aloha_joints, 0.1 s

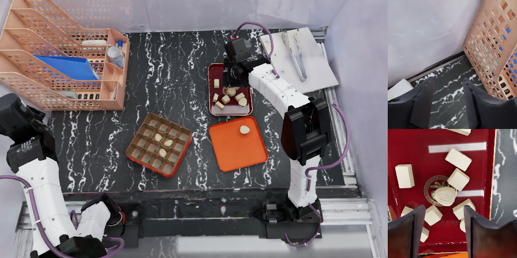R joints 23 124 101 -40 12 23, 471 -134 68, 49 -3 -87, -5 -100 1, 50. L joints 28 60 54 -22 -28 -22, 259 518 245, 47 78 -42, 88 -46 13, 40. Camera -10 23 894, 34 0 -94, -1 -100 -1
[0.489, 1.053, 0.949, -0.385, -0.487, -0.387, 0.43, 0.395, 2.170, 1.764, -0.698, 0.208, 0.395, 0.54]

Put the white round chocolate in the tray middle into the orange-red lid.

[0.489, 1.053, 0.949, -0.385, -0.487, -0.387, 0.44, 0.407, 2.208, 1.745, -0.669, 0.236, 0.465, 0.54]
